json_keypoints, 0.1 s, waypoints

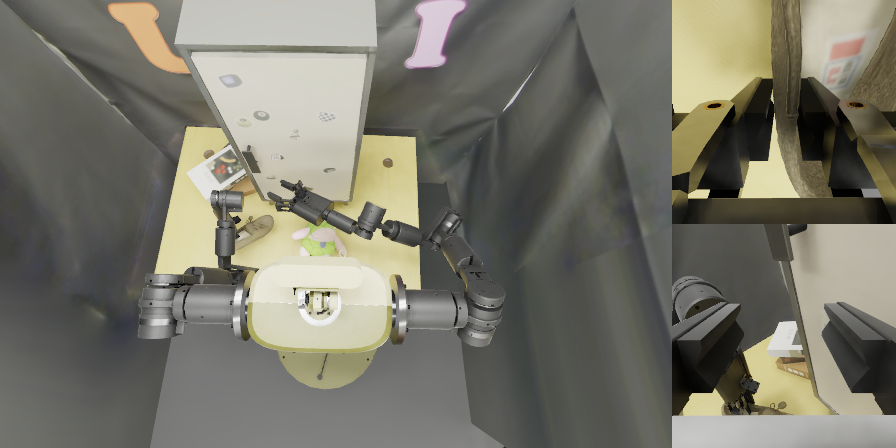R 388 168 437, 50 83 -24, 80 -55 -24, 51. L 324 415 84, -10 11 -99, -75 -66 0, 14. Camera -47 -27 1421, 31 -1 -95, 2 -100 1
{"right": {"points": [328.0, 68.2, 466.2, 359.4, 187.6, 445.6, 416.5, 148.4, 428.5]}, "left": {"points": [335.3, 402.1, 202.5, 311.1, 404.3, 83.8, 336.4, 426.6, 83.9]}}

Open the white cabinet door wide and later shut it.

{"right": {"points": [317.5, 93.3, 525.3, 340.7, 214.3, 502.0, 403.0, 178.8, 492.2]}, "left": {"points": [335.2, 402.3, 202.5, 316.2, 408.8, 83.8, 331.2, 422.0, 83.8]}}
